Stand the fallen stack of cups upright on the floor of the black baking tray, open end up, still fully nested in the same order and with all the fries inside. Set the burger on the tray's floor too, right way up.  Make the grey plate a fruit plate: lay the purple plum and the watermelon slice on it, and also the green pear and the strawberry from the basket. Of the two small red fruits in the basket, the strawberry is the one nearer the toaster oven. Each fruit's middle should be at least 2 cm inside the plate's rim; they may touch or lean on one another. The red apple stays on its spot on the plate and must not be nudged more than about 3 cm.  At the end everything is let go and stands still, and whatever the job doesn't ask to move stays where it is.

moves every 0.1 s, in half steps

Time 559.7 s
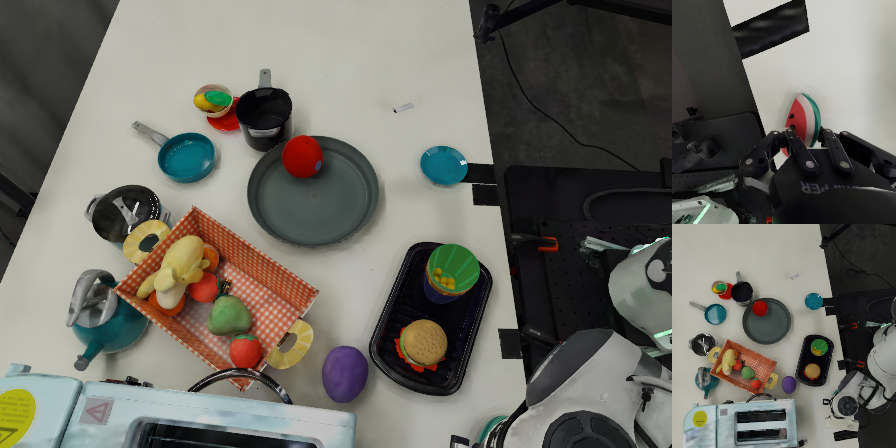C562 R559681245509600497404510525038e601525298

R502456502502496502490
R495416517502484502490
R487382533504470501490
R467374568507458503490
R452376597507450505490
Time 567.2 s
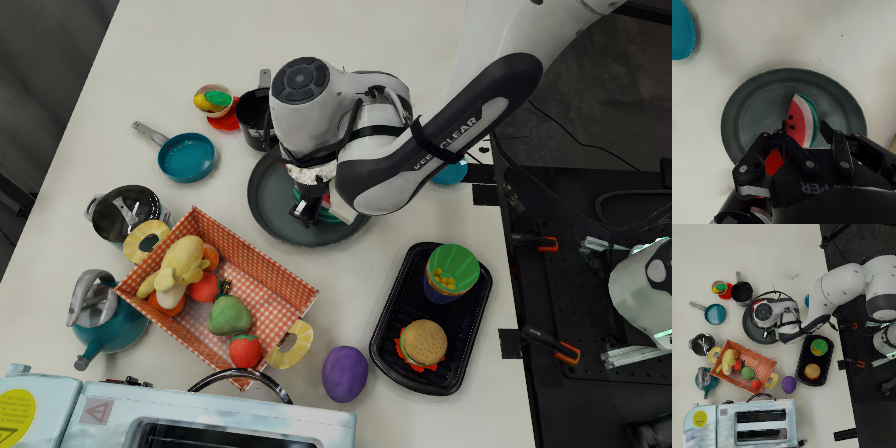C562 R495679350504600508451509413061e584540332

R503464495500500500509
R504440489493512497500
R507422481487524494500
R510418464479536493500
R508420454474542492500
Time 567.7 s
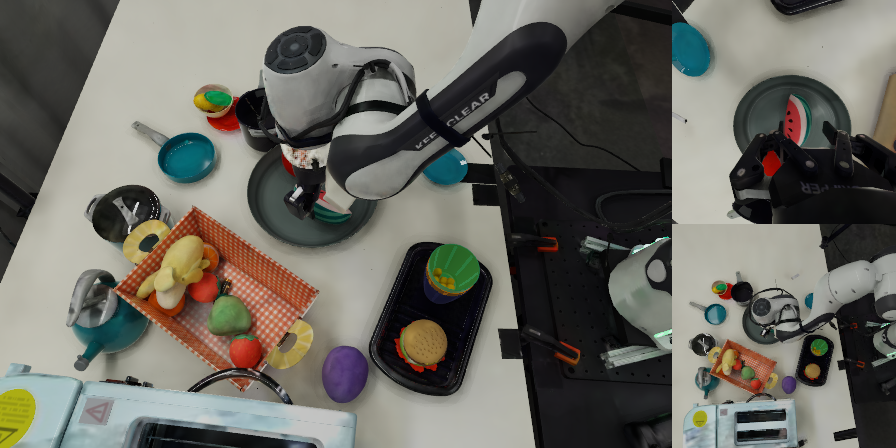C562 R496669348506600505443508418070e588536330

R510432439472546492505
R509442432472548492505
R511454421470548493505
R512460415470548493500
R517466408470548491500
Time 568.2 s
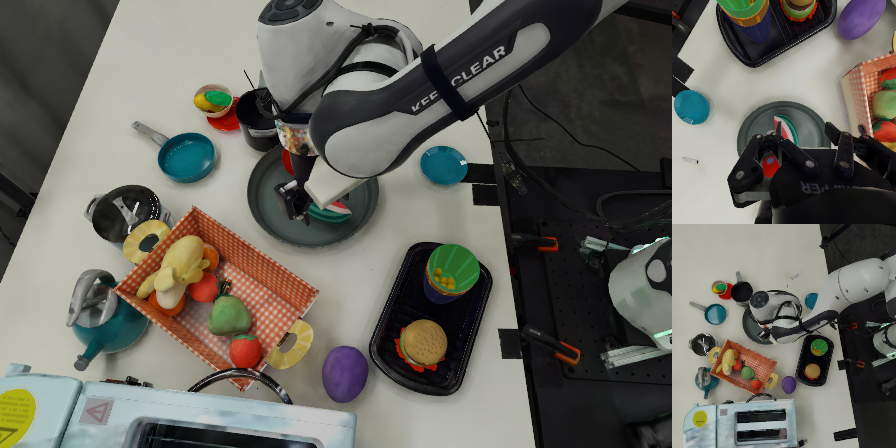C562 R498658335509599486420499440076e594531327

R520470403470548491500
R524474401472548492500
R525476398472548492500
R522480425479536495500
R520482426479536495500
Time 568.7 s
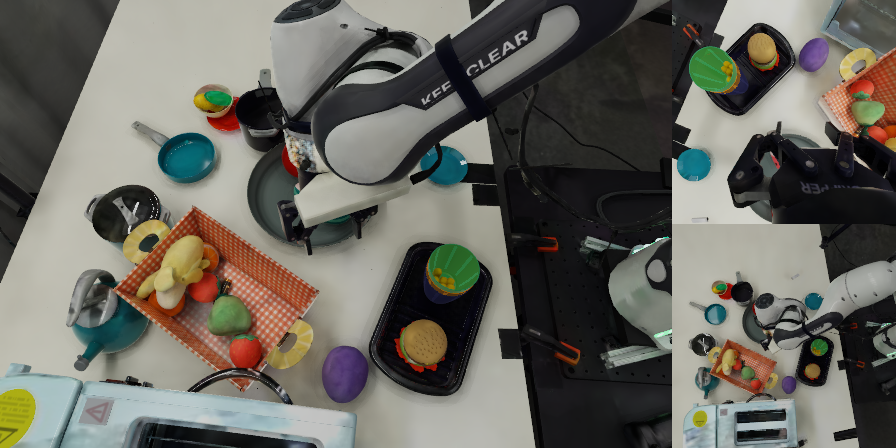C562 R502654318508595470407496464076e597528324

R517484422477540496500
R512490439481532497500
R509494436482536499506
R508496428482542499506
R510502417477548498506
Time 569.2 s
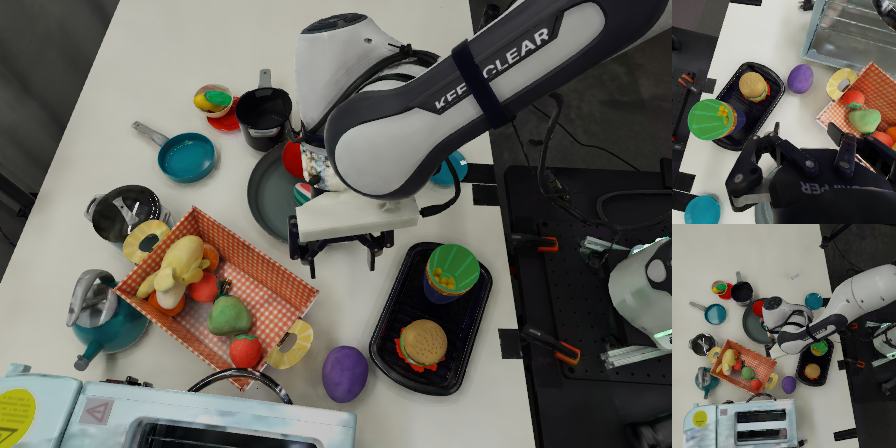C562 R505653305504591458401497486083e600526322

R514506413477550496500
R513514419477550496500
R510520427477548496500
R505516448484538499500
R501518459486534498500
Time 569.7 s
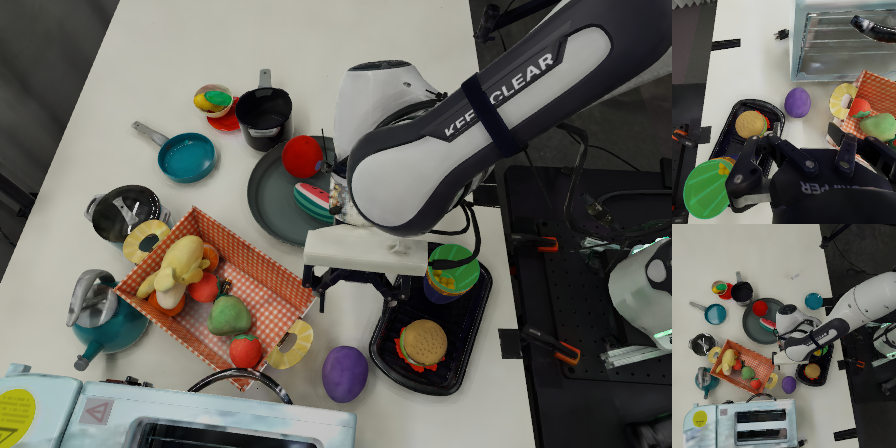C562 R509657291494584446401502513084e602524319

R497516468488530500500
R493516471488528500500
R491516473490524500500
R490514477492518501500
R486514480492516501500
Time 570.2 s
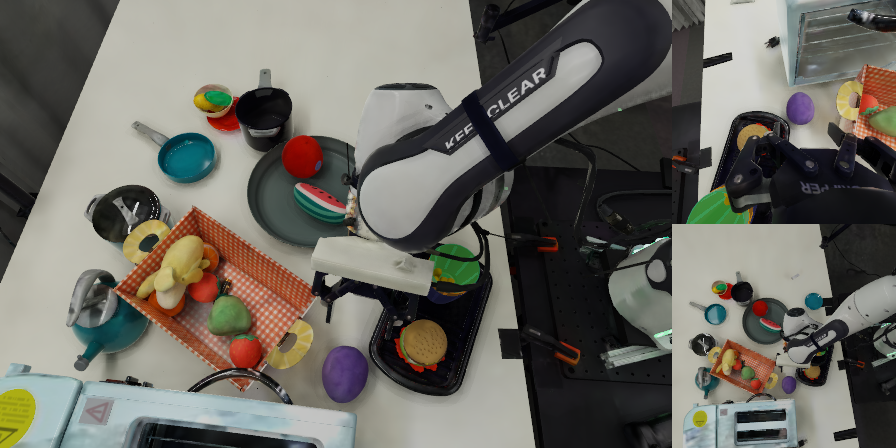C562 R511660287489582444404504526084e602524319

R485514482492514501500
R483516483492512501500
R483518483492512501500
R483518483492512503500
R483514485492508503500
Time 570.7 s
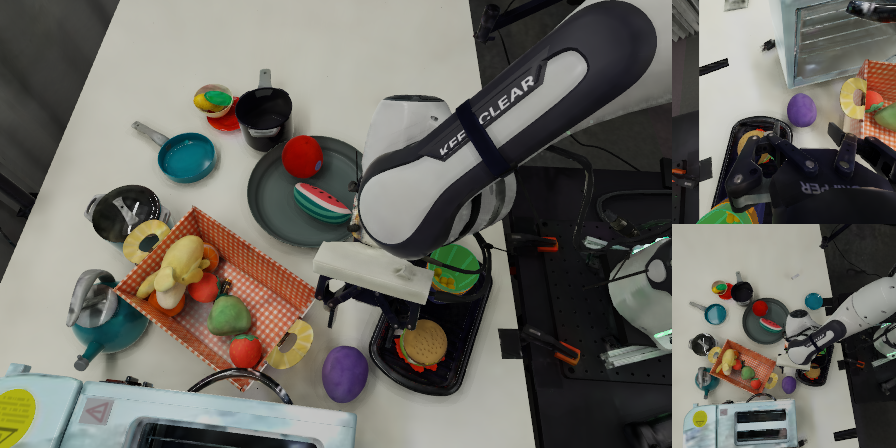C562 R511663285486580442406507532084e601525319

R482510489495506505500
R480506491497504505500
R481502493497504505500
R480502491497502505500
R482500491497502505500
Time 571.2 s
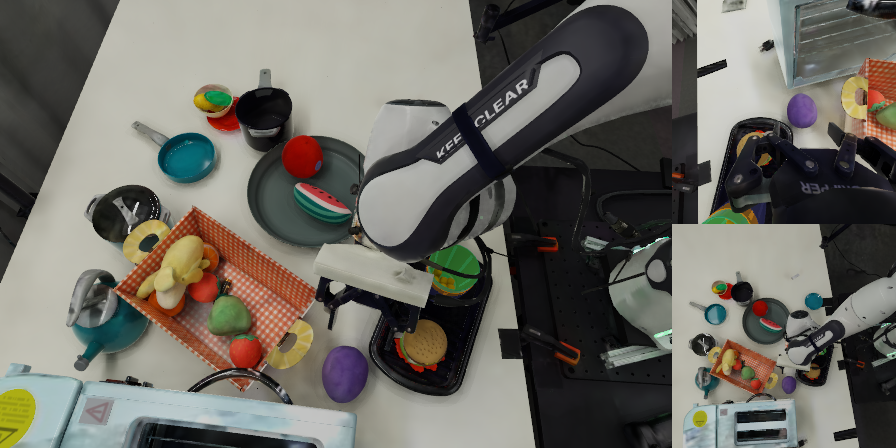C562 R511663284485580442406507533084e600526319

R483502493497502505500
R485500496
R488500500
R490500502
R494498501
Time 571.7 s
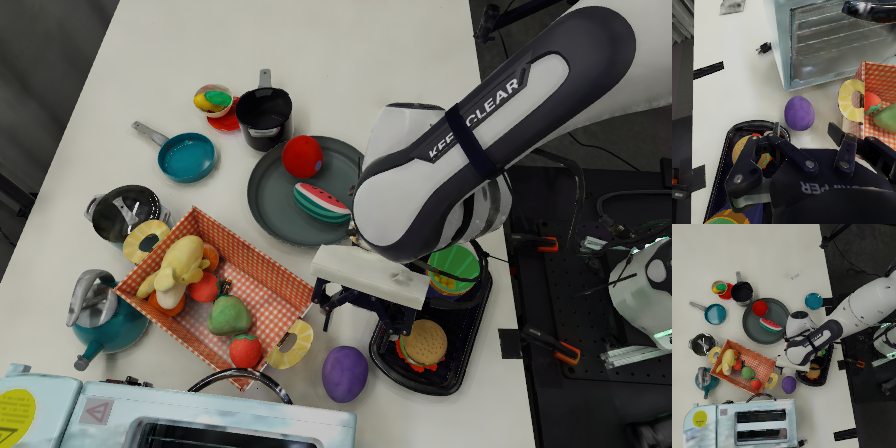C562 R509664283483579441406505534084e599526320

hold
hold
hold
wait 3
R500516490500502498500
R496532476499504496500
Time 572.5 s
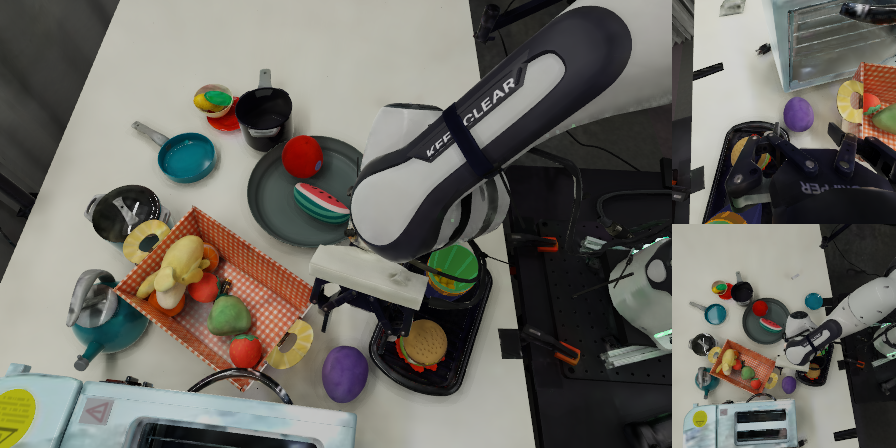C562 R509664283483579441406506534084e598527321

R492550465499504496500
R489560457499504496500
R485556462
R484550466
R483542472
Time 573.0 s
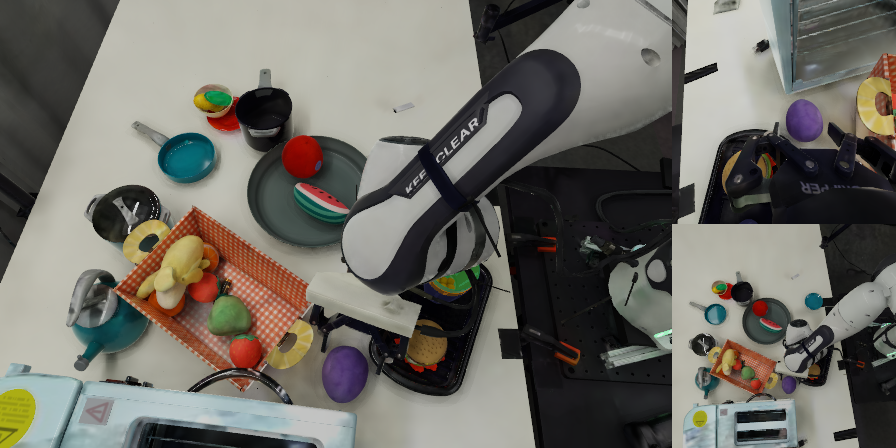C562 R508672277484579441407508536084e591531322

R484536476
R486530480
R489526482
R491524483
R491522485
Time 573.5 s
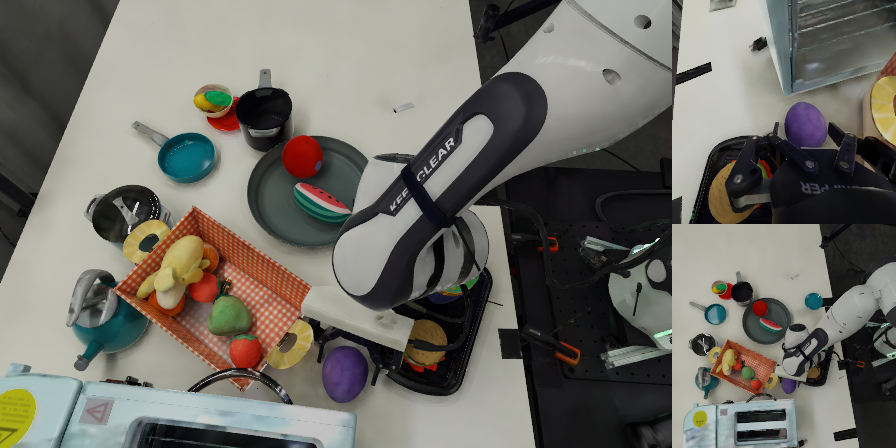C562 R507676274484578440407508536084e587535324

R491522485
R491522485
R494518489
R495514493
R495510495
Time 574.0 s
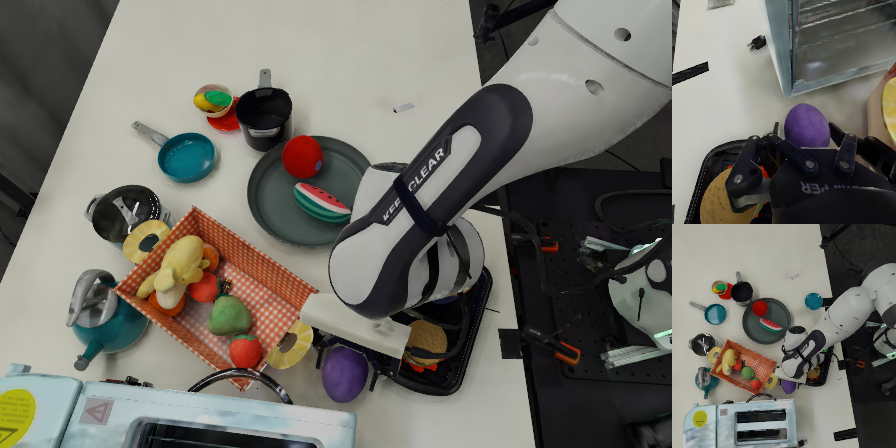C562 R506678272484578440407508536084e585537324

R495508497
R497506496
R497508496
R497506496
R498506498
R498504502
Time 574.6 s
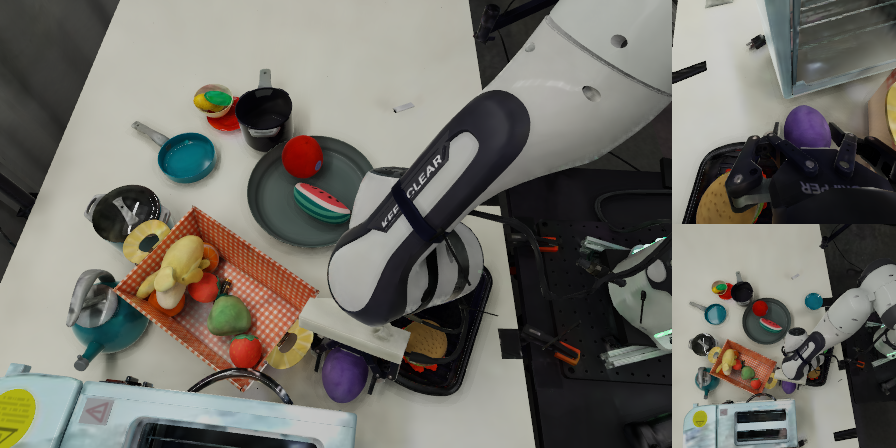C562 R506679271483579441407507536084e584537323

R499502504
R501502506
hold
hold
hold
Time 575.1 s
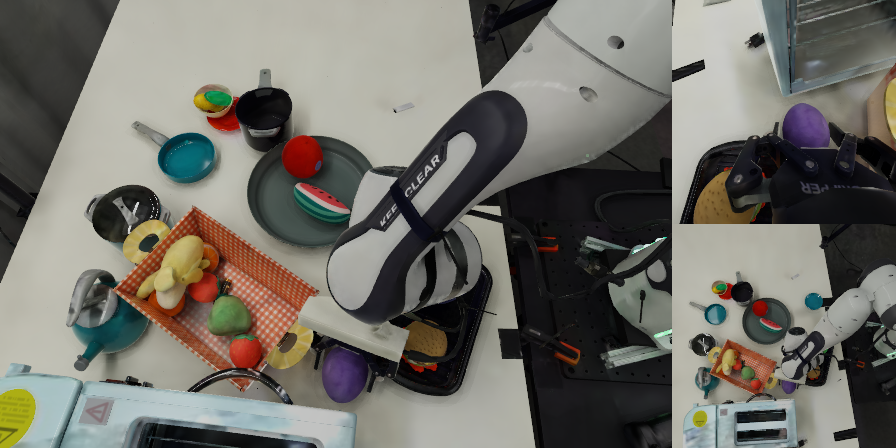C562 R506680272483579441407507536084e584537323

hold
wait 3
R502498500500500498460
R502498500500500498460
R502498500500500498460
R502498498500500498460
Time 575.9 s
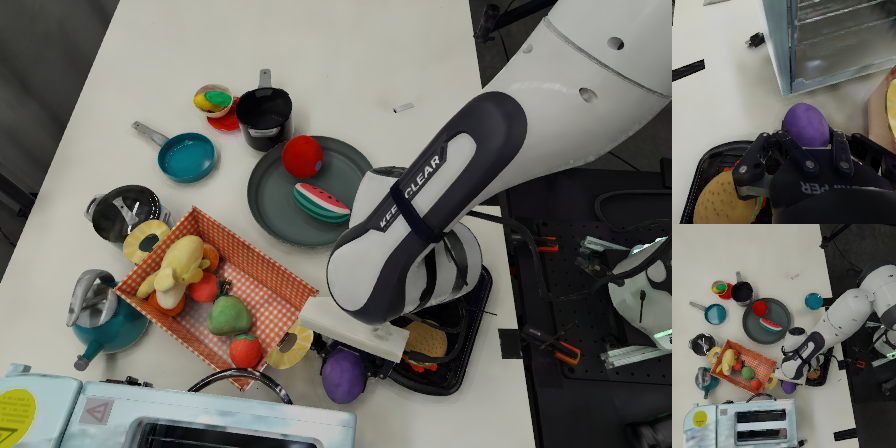C562 R506680272483579441407507536062e584537323

R502498498500500498460
R502498498500500498460
R500498500500500498460
hold
hold
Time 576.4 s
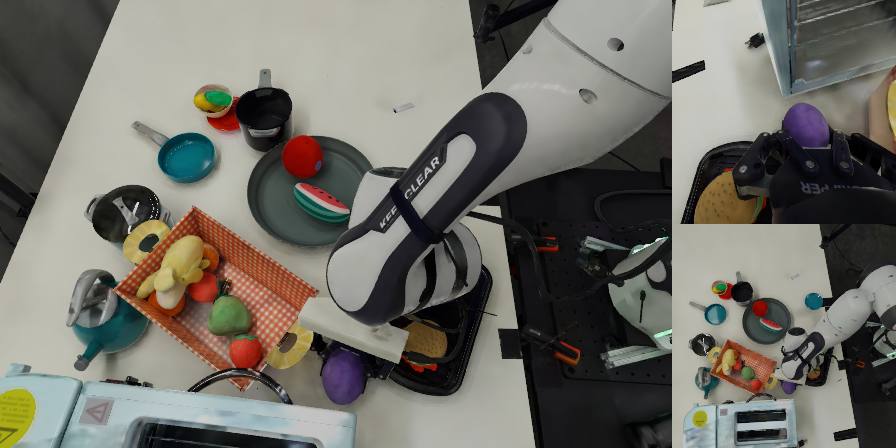C562 R506680272483579441407508537062e584537323

hold
hold
R500482512
R500466526500502500490
R500432551502510500490
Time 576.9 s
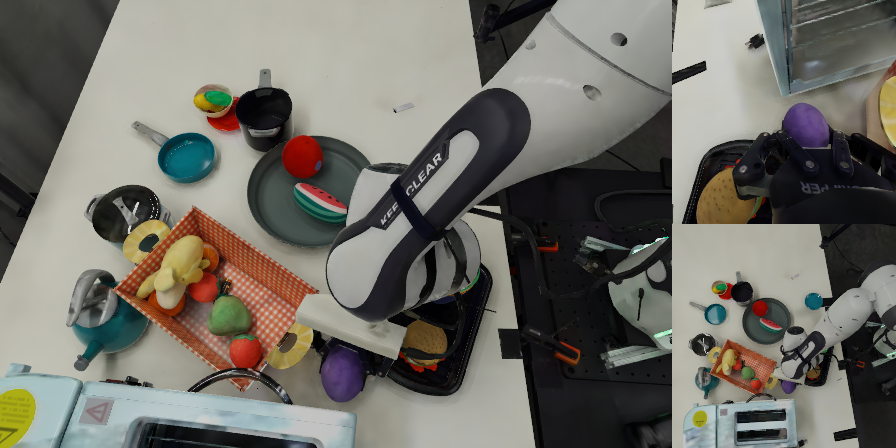C562 R505678273484579441408509537062e586536323

R503400568504518497490
R510384594508526497490
R519378610509528494490
R527398611511526494490
R530420606509524494490
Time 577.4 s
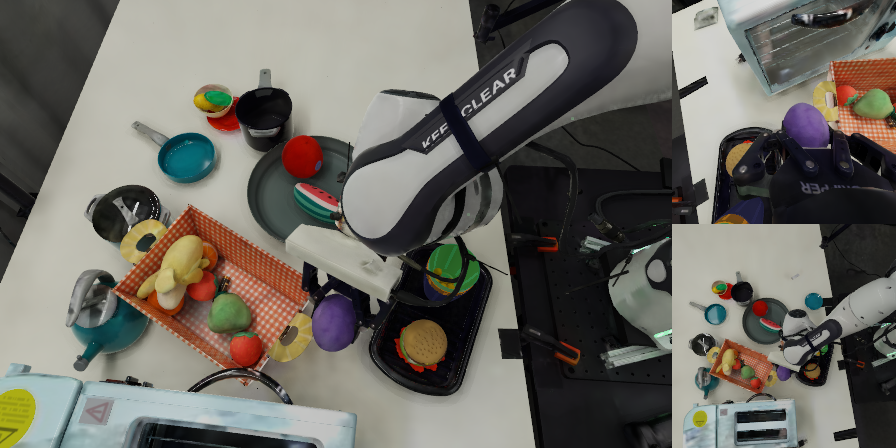C562 R502659290477581446415509551062e600526319

R529442599509522494490
R526466571505516495490
R522478571505516495490
R519484578505516495490
R517486590505518495490
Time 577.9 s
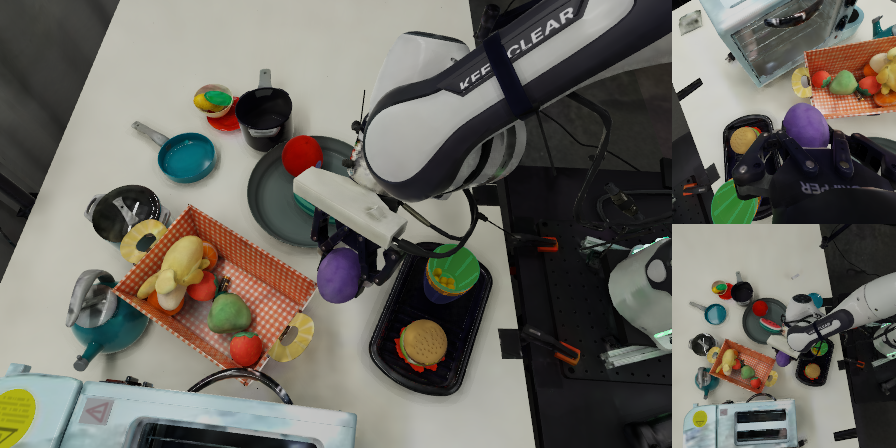C562 R504652305473584453422509561062e608522317

R516488572504514497490
R515492575504514497490
R513496579505514495490
R513498589505514495490
R512498571504512497490
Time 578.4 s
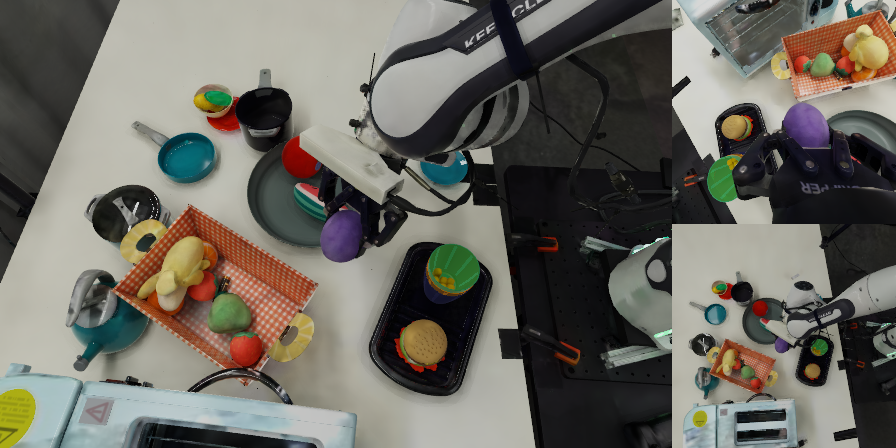C562 R505651320470586458428509569062e610521319

R506498574502512498490
R503500579504514497490
R501500591504514497490
R498500571502512500490
R497506576502512500490
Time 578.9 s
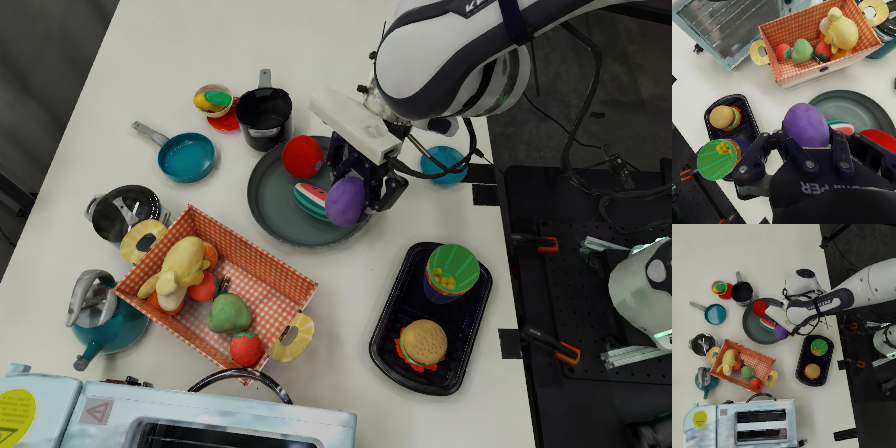C562 R506650334468587463435509576062e611521321

R495514578502514498490
R495520590503516495490
R492522574502514498490
R490534575504516497490
R489546577504518497490
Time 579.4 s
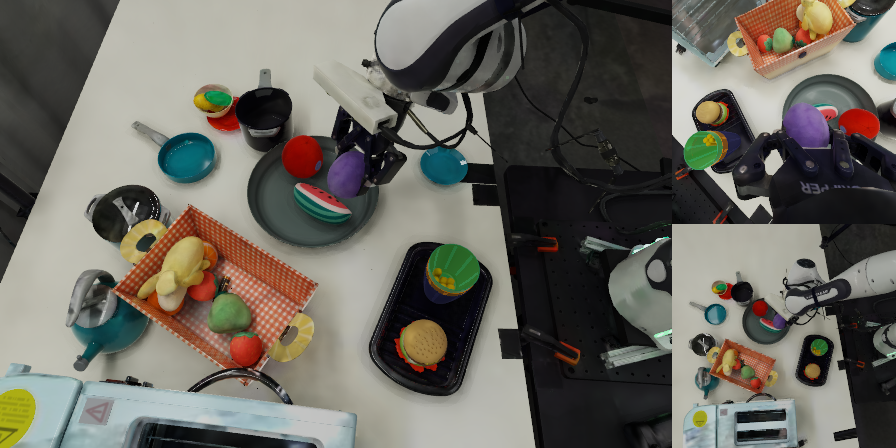C562 R507652347467589467443509582062e610522325

R488556587508520497490
R488550571506516499490
R486564563506518499490
R487574553506518499490
R486580549508518499490
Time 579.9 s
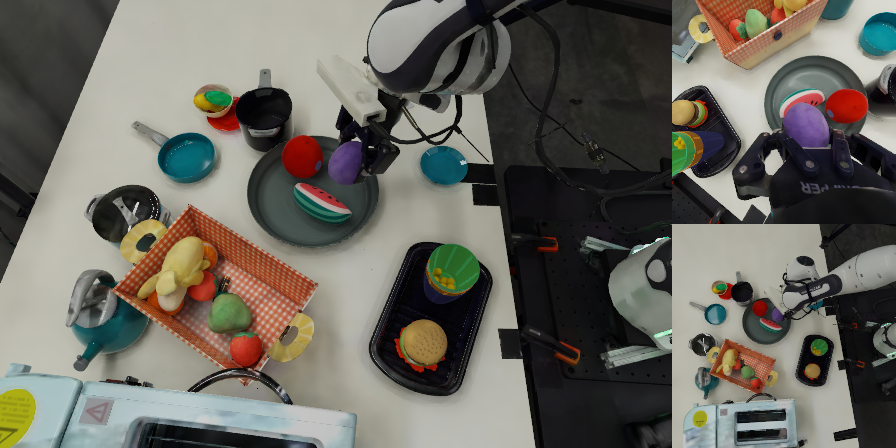C562 R507660358466590474453508588062e605525330

R487574541506516499490
R485568531504514499490
R486558523504512501490
R487550516504512501490
R486544513505510503490
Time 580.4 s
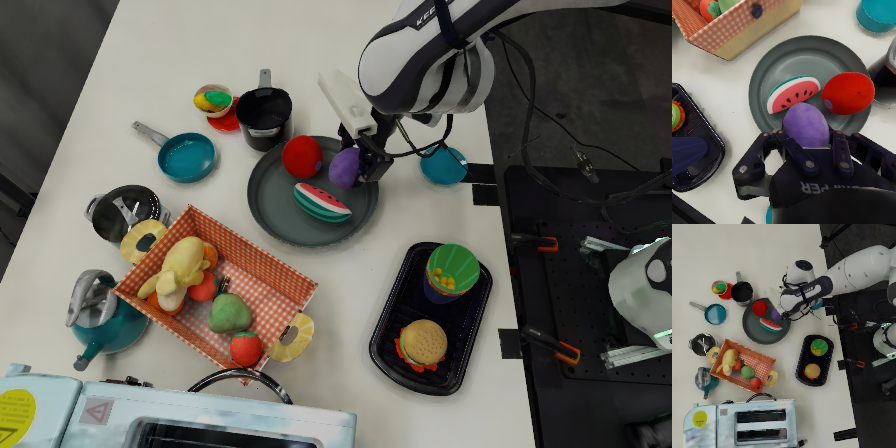C562 R507670363467592478459507591062e599530334

R485538509503508504490
R485530505503506504490
R487528504503504504490e477518506
R486528502e477518506
R488530504
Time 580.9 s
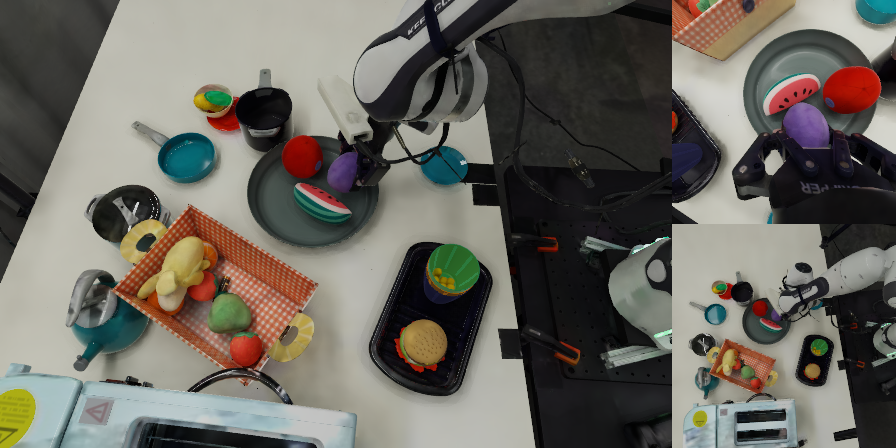C562 R507673362466592478462508592062e597532335

R489532506
R491528510
R491524510
R493520509
R493516509
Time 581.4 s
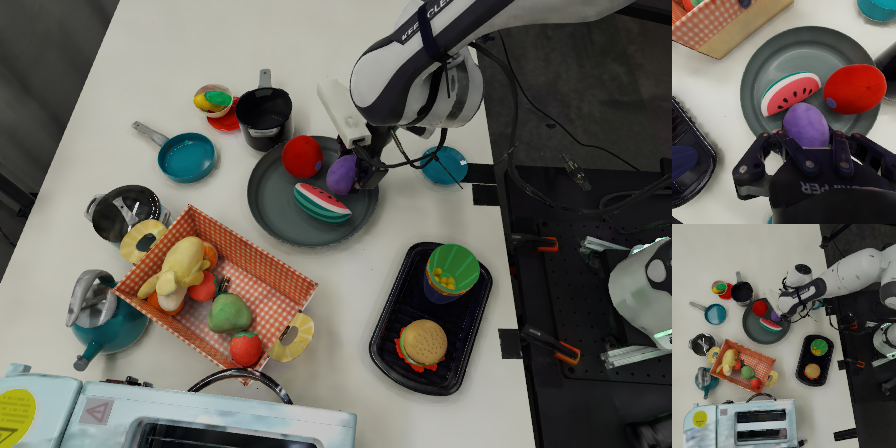C562 R506676363466592479462507592062e595533336

R495514505
R494510503
R496504499
R495500497
R497496496
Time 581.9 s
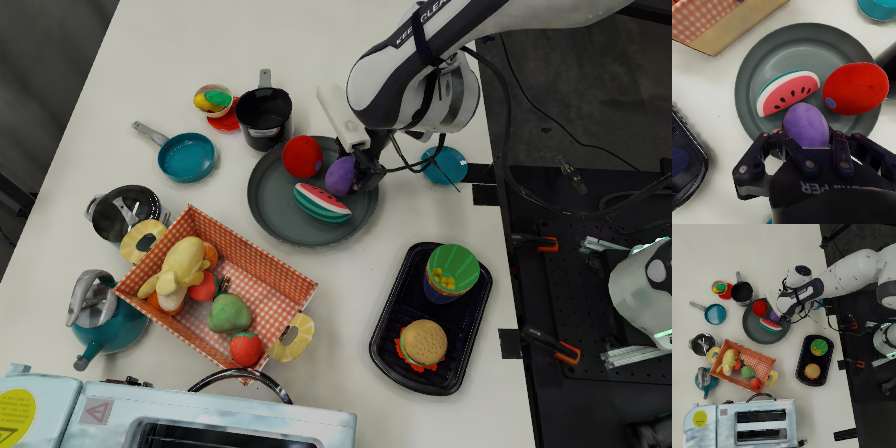C562 R505678363465592480462505592062e594534337

R500496498
R502496500
R504498501
R504498501
R504498501
R504498501
R504498501
R504498501
R504498499
R502498498
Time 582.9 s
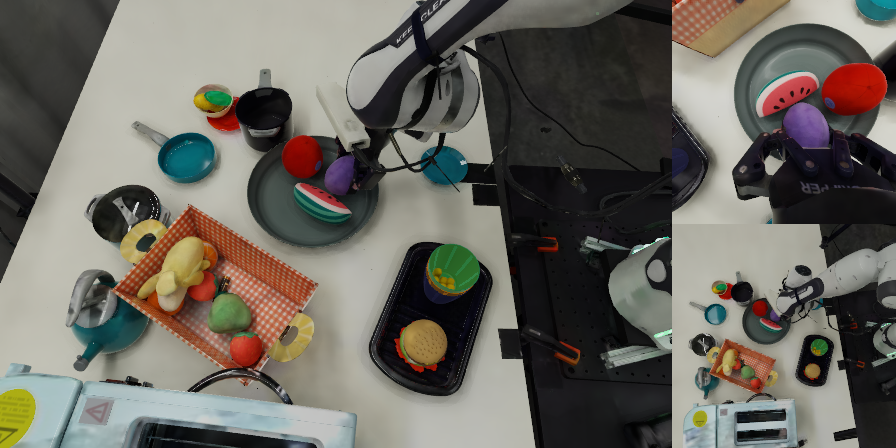C562 R505677364465591480462505592062e594534337

R501498496
R501498496
R502498498
hold
R504498499
R504496499500500500524
R504496499500500500524
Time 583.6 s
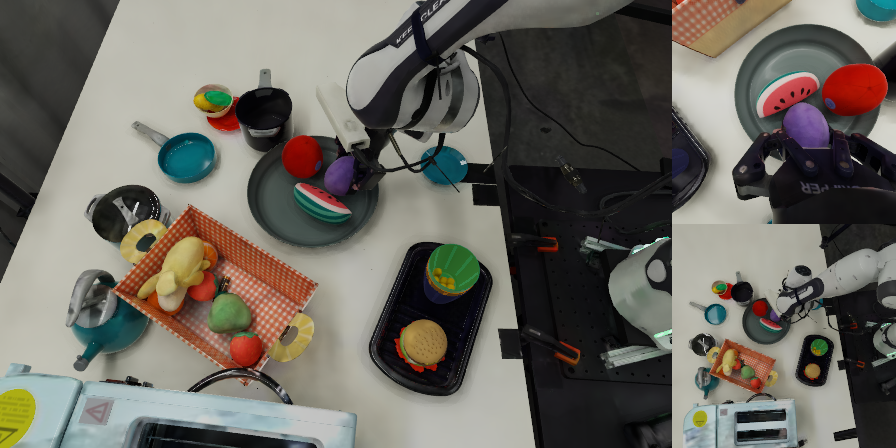C562 R505677364465591480462505592065e594534337

R504494499500500500524
R504494499500500500517
R511480502500500500508
R515466506
R519442505502488500500
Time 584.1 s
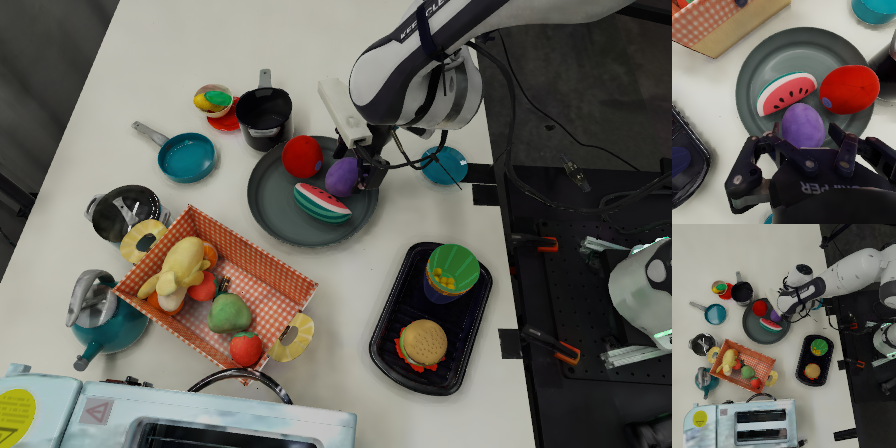C562 R506675364464591481462504592085e596532336

R522424500502474502500
R514418487504460501500
R509422478508452501500
R496434464510448500500
R486448456511448502500
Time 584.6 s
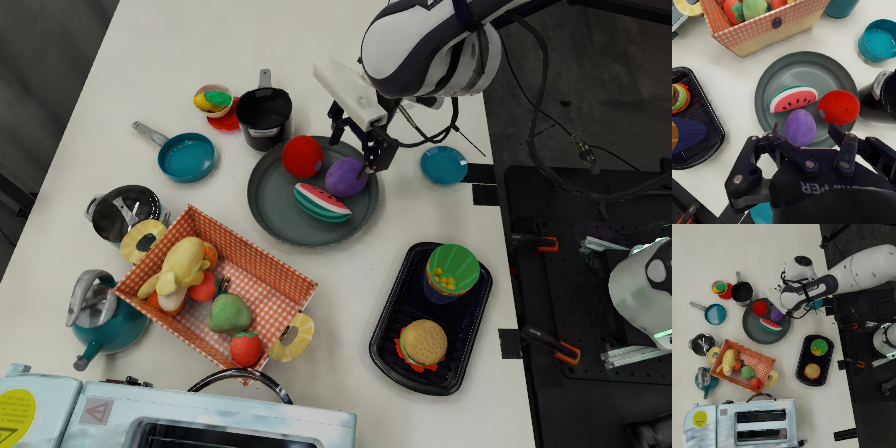C562 R506661362467591477441499580085e603527331

R474460443511446502500
R461468438511446502500
R448474432511444502500
R439476429511444502500
R435482428509446503500
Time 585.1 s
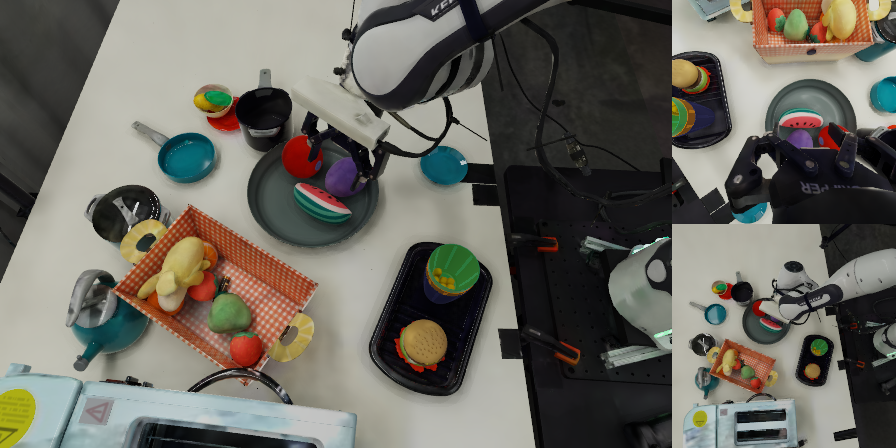C562 R499654349473592473418492556085e604525327

R431486428509448503500
R445496450506460501500
R441504451506462501500
R439506449506458501500
R444510457506464499500
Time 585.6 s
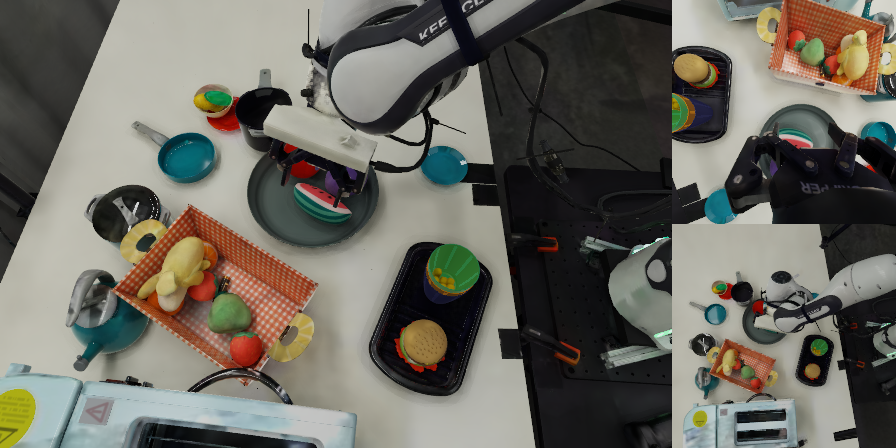C562 R491650337477593472406487532085e601526326

R437508450506462501500
R434506444506458501500
R442508455506466501500
R439508451506464501500
R434510446508458501500
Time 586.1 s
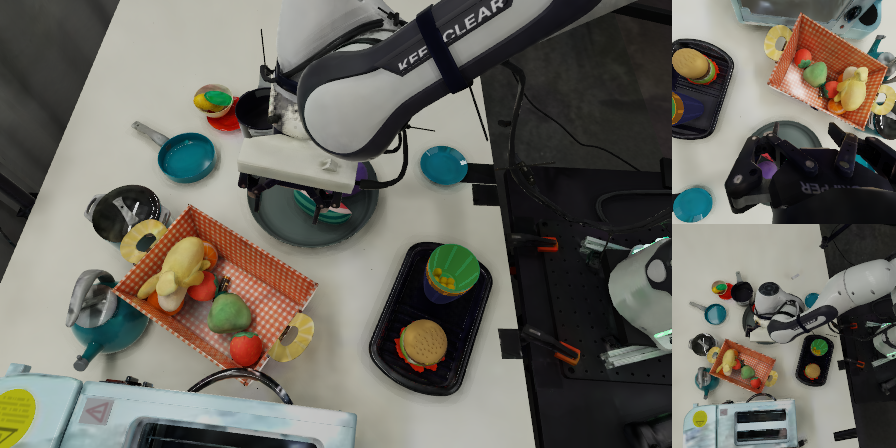C562 R482649327481594471402483510085e596529325

R444512457506466499500
R437514450506462499500
R434518446508458501500
R444520459506466499500
R439524453506464501500
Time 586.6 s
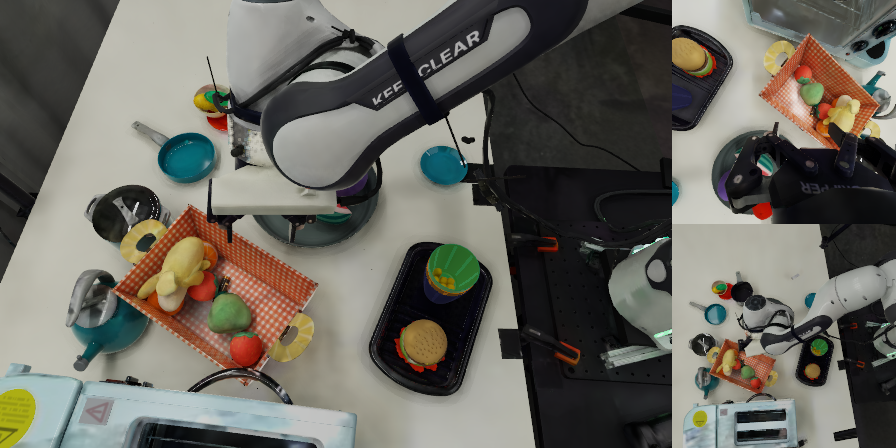C562 R475648317485595472402482489085e590533325

R439526453508462501500
R445526461508466499500
R449530462506468499500
R452534470506472499500
R457534475506474499500
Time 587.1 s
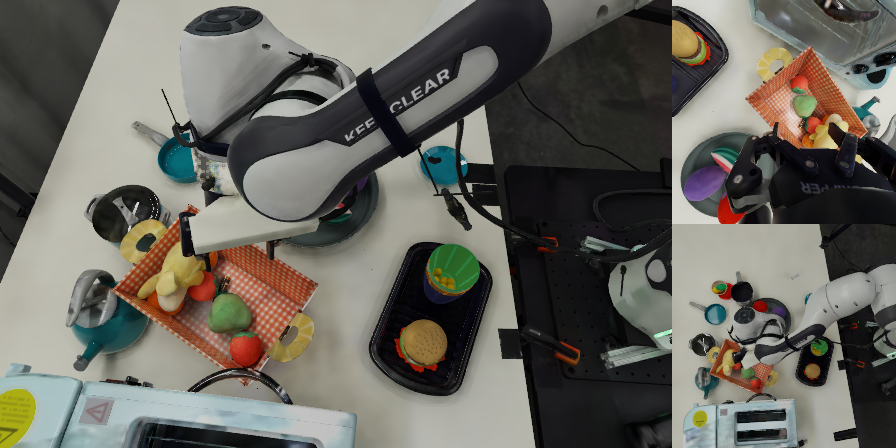C562 R467649309489596473407480469085e584538324

R462534480506478499500
R467532483506480497500
R471530487506484497500
R474530490506486497500
R476530490504486497500
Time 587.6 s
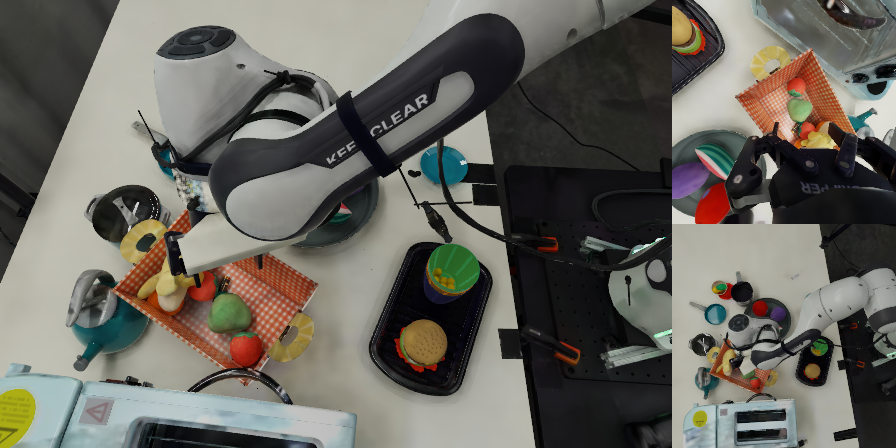C562 R463651304491596473411480459085e579542323

R478532491504486497500
R478532491506488497500
R481530495506492497500
R486526498504494497500
R488524502504496497500
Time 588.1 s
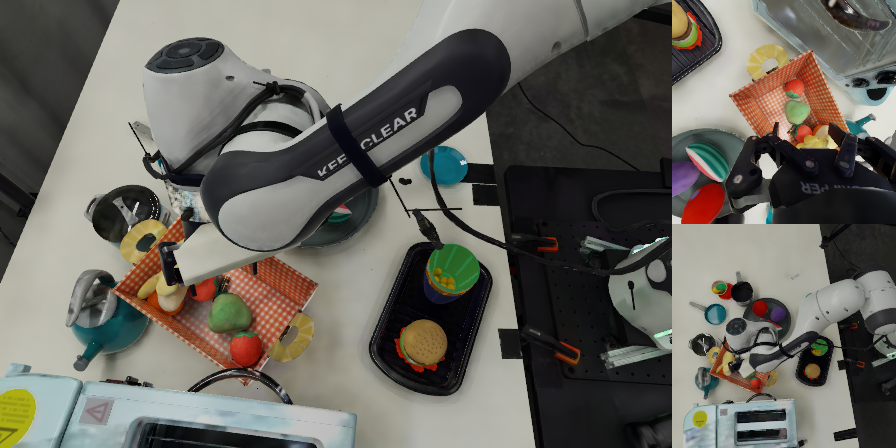C562 R462652302492596474413480455085e577544323

R489522506504496497500
R491522506
R491522506
R490520504
R492516503
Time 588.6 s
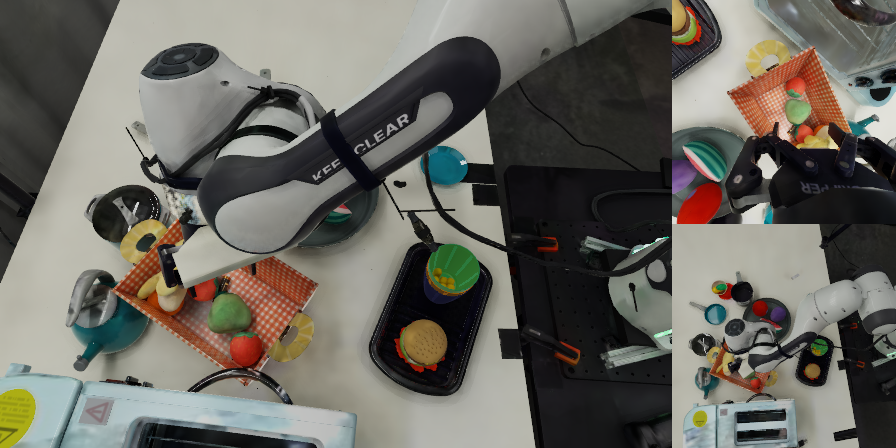C562 R461655303493596474414481453085e576545323

R494508503
hold
hold
R502496502
R504496501
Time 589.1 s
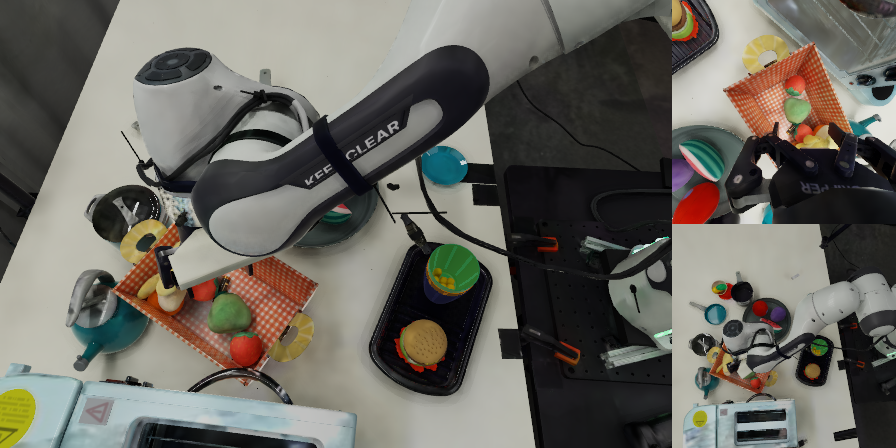C562 R460656303493597475414482453085e575547323

R506498501
R506498499
R506498499
R506498499
R506498499
R506498501
R503518495498500498500
R503536491
R499564484493498497500
R492582479491496495500
R486590476491496497500
R476572480492498501500
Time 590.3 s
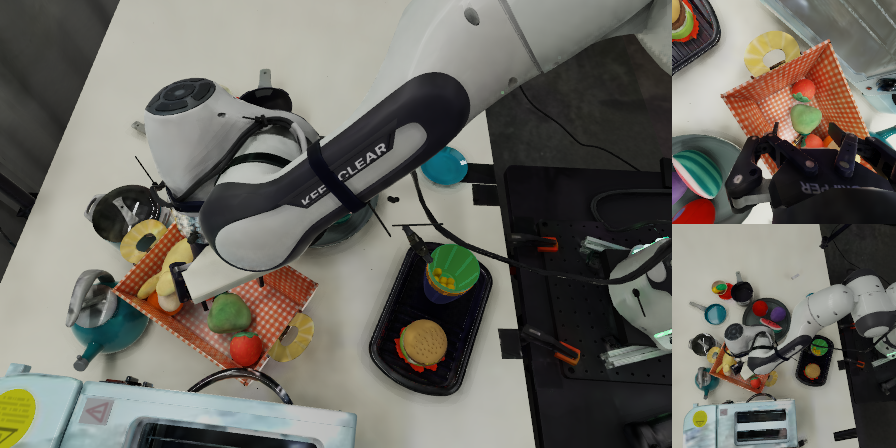C562 R463664301498596473414485451085e573550324

R470560481492498503500
R469548483495500505500
R469542485495500507500
R469538485497500507500
R472534489497500507500
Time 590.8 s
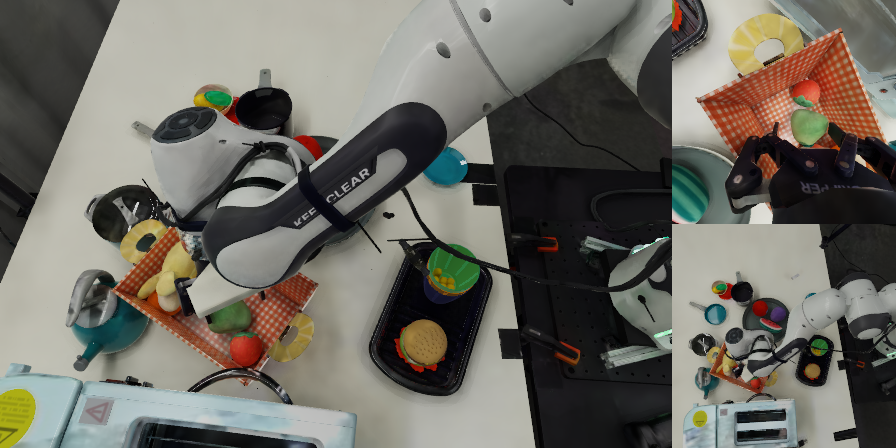C562 R463673298500596471414485451085e569556324

R472530491497500507500
R472530492497502507500
R473530494497502507500
R475530494497502507500
R475530494499500506500
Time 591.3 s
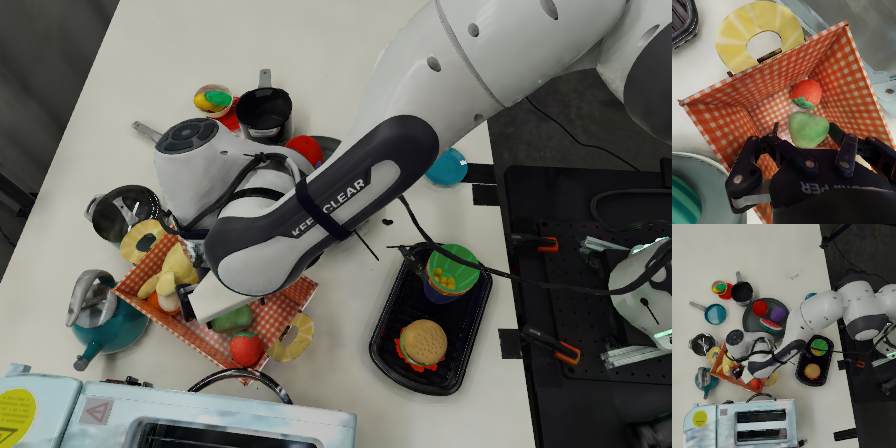C562 R462676297499596471414485451085e568558323

R475524494499500506500
R475518496499500506500
R475514498499500506500
R475512498499500506500
R476512500499500506500
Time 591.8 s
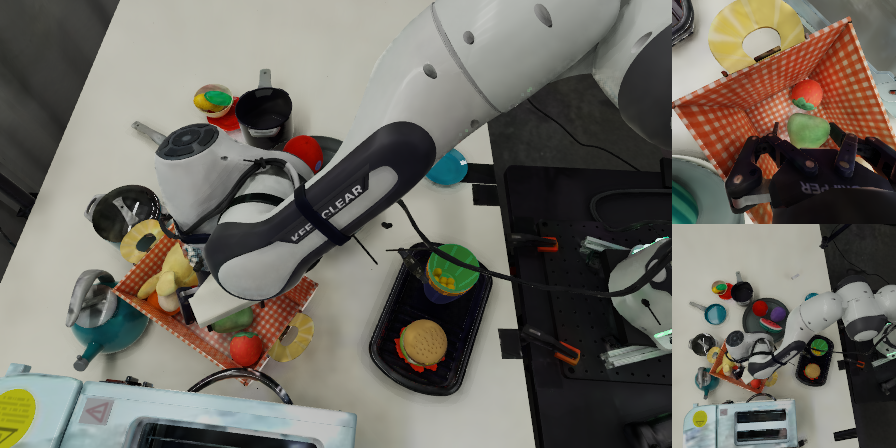C562 R462677297499596471414484451085e567559323

R478512500499500506500
R482512499
R488510498
R492506499
R496500499
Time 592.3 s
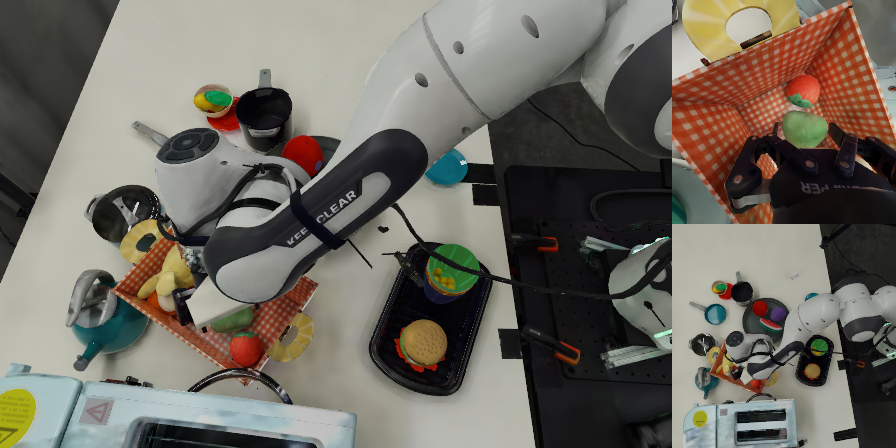C562 R459679296497596471415482451085e566561323

hold
R502496500
R502496500
R504498501
R504498501
R504498501
R504498501
R504498501
R504498501
R504498501500500498460
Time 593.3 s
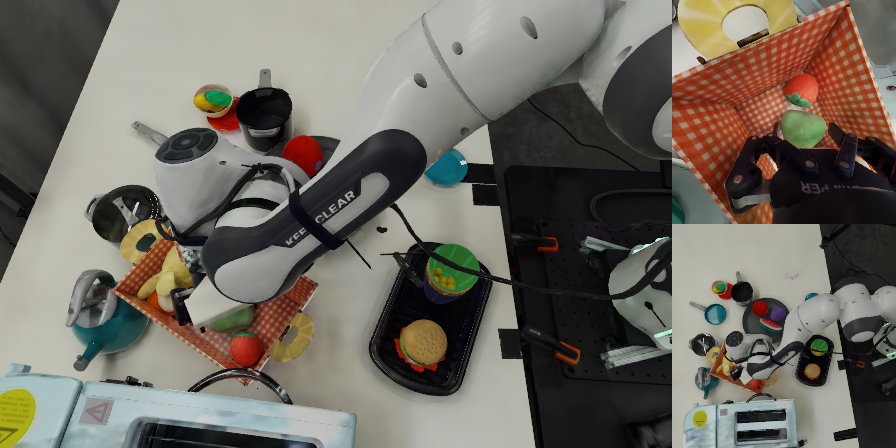C562 R458679296496596471415482451084e566561323

R504498501500500498460
R504498501500500498460
R504498501500500498460
R504498501500500498460
R504498501500500498460
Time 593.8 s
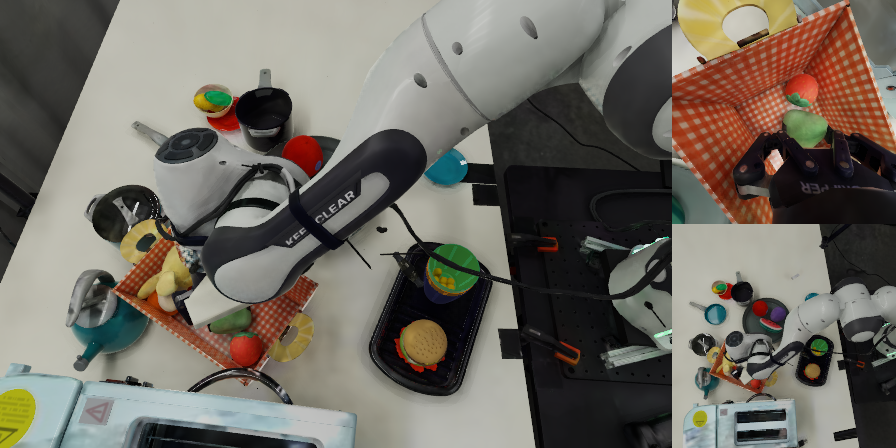C562 R458679296496596471415482451061e566561323

R504498501500500498460
R504498501500500498460
hold
hold
hold
